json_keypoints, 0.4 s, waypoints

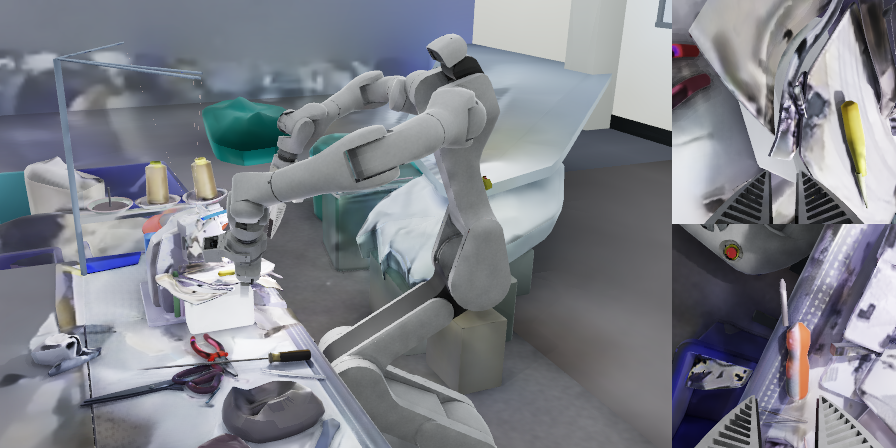R 281 -313 119, 30 -8 -95, 75 64 18, 46. L 342 56 115, 3 -57 -82, -7 -82 57, 20. Base. Camera 340 1676 871, -13 -93 -34, -99 14 0
{"right": {"points": [244.9, -303.0, 233.2, 256.4, -333.9, 113.2, 305.6, -292.1, 125.2]}, "left": {"points": [337.5, 124.1, 213.0, 340.2, 39.3, 125.8, 343.1, 71.8, 103.3]}, "base": [0.0, 0.0, 0.000]}

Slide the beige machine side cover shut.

{"right": {"points": [244.8, -302.9, 233.3, 256.3, -334.0, 113.3, 305.8, -292.0, 125.3]}, "left": {"points": [328.1, 99.9, 212.5, 330.7, 15.1, 125.3, 333.7, 47.6, 102.8]}, "base": [0.0, -0.1, 0.000]}
